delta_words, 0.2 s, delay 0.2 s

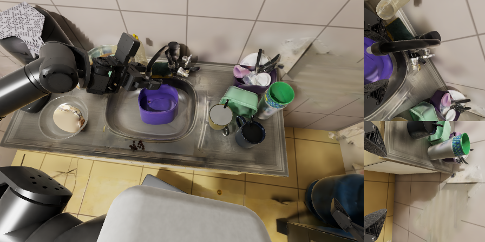R 521 643 -13, 6 59 81, 100 -2 -6, 92. L -103 613 418, 50 70 51, 70 1 -71, 67. Camera 823, 0 93 36, 100 0 0

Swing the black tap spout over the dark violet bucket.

L right 28 up 1 near 17 cw 1 tipright 1 open 1
